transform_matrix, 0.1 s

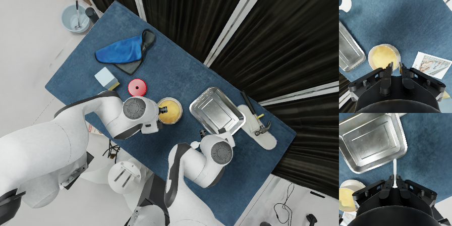R 468 -210 84, 3 -1 -100, -49 -87 -1, 7. L 434 55 95, 11 -11 -99, -72 67 -16, 19. Camera 422 -15 1035, 5 2 -100, 62 -78 2
right matrix: 0.868 -0.495 0.033 0.468 -0.495 -0.869 -0.012 -0.210 0.035 -0.006 -0.999 0.084; gripper: 0.007
left matrix: -0.681 -0.724 0.112 0.434 -0.733 0.672 -0.111 0.055 0.005 -0.157 -0.988 0.095; gripper: 0.019

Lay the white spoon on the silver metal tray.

right matrix: 0.955 -0.295 0.004 0.551 -0.295 -0.955 -0.001 -0.237 0.004 0.000 -1.000 0.078; gripper: 0.000
left matrix: -0.682 -0.723 0.112 0.434 -0.731 0.673 -0.111 0.055 0.005 -0.158 -0.987 0.095
